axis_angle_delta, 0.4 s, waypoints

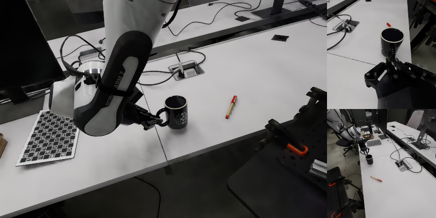R 500 259 80, -10 -73 -67, -99 10 4, 16. Camera 49 470 572, 66 -35 -67, -57 -81 -13

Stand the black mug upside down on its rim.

position: 0.5 -0.2 -2.6; rotation: -0.80 -0.59 0.16 2.5; gripper: 0.0
